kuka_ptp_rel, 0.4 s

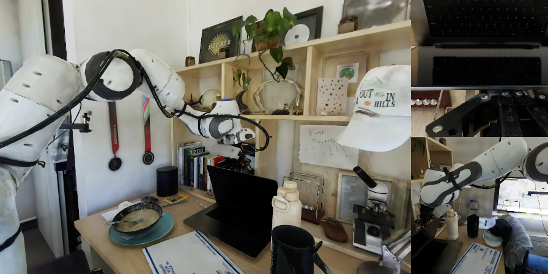R joints -2 30 2 -91 3 141 -12, 772 1 224, 32 5 -95, -14 99 0, 0. Camera 88 -553 497, 65 75 -12, 76 -66 0

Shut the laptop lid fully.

PTP_REL {A1 -0.61, A2 -4.47, A3 -0.12, A4 -12.97, A5 -0.09, A6 5.49, A7 -0.85}
GRIP(0.2)
